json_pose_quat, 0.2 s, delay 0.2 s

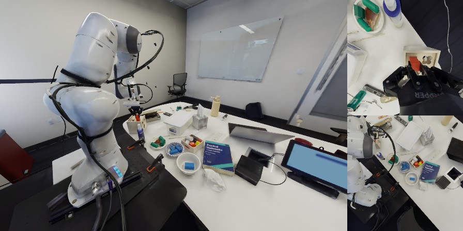R 371 433 177, 0 -1 -100, -68 74 -1, 29. Camera -24 -436 631, 64 62 -45, 69 -73 -2
{"arm": {"position": [0.371, 0.433, 0.177], "rotation": [0.002, 0.364, -0.932, 0.006], "gripper": 0.029}}

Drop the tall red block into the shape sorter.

{"arm": {"position": [0.372, 0.434, 0.168], "rotation": [0.003, 0.364, -0.932, 0.006], "gripper": 0.000}}
